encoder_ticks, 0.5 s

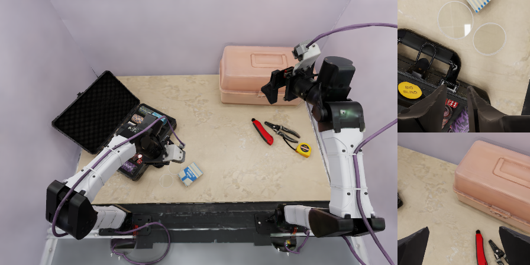R joints 0 77 98 -44 -23 -9, 374 -240 394, 85 39 -37, 42 -91 0, 90. L joints -27 81 65 -64 14 67, 228 178 118, 2 -30 -96, -100 8 -5, 27. Camera -83 7 925, 47 0 -88, -1 -100 -1
2050,2928,3169,1553,1792,1944,90,1744,2970,2782,1325,2206,2810,27

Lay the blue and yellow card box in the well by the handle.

2050,2928,3169,1553,1792,1944,90,1583,2910,2658,1637,2175,2326,26
